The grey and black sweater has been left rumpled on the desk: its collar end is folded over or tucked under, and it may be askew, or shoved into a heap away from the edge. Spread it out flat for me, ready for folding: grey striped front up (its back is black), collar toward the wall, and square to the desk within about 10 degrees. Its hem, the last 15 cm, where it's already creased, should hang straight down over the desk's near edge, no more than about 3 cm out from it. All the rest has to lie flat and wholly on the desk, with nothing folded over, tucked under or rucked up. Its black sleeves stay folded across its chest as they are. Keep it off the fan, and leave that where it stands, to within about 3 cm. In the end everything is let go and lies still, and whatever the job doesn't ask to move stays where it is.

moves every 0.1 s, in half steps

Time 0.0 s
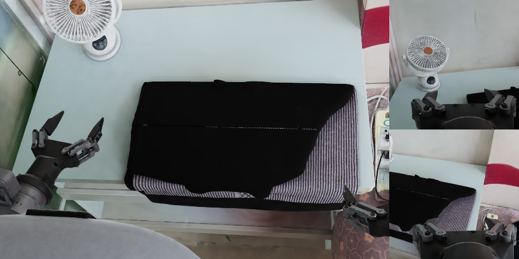C561 R542677316488558580599497516090e523635170 L414677359527526592596498472090e373652201

R480510502500488494460 L497500497
R458520505498474486460 L494500496
R447528505497468484460e567472505 L492500494e463486504
R447528505497468484470e570472509 L490498495e455482504
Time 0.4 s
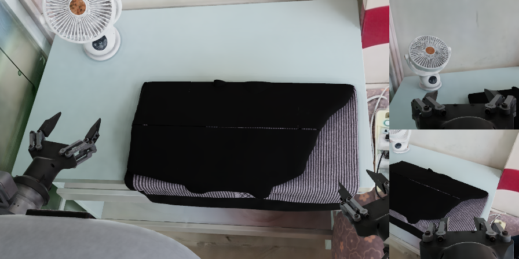C561 R535680318480560577594488533043e532632172 L412677358527526593596498472090e370651201

R448530502495470485482 L496500493
R446526503498468486492 L496500493
R447526505498468486500 L492500494
R449528504497468484500 L490500495e477486499
